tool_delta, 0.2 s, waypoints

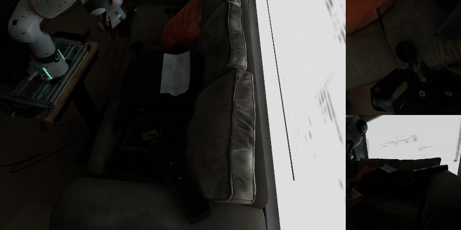R -311 1186 1439, 28 94 18, -43 29 -86, 24. Camera 1269, 0 84 54, 100 0 0

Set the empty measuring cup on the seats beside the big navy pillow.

R502506496499501499499
